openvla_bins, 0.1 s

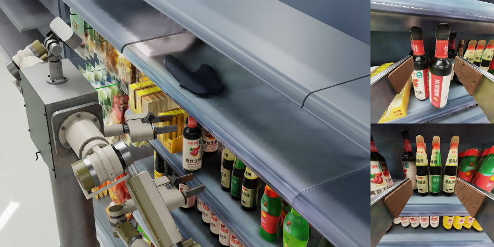R 35 207 1989, 87 -26 41, 49 45 -75, 69. L -52 -1 2156, 97 -13 21, 24 51 -82, 68. Camera 1343, 0 -85 -53

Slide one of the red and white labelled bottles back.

128 128 128 128 128 128 203 133 127 127 128 128 128 206
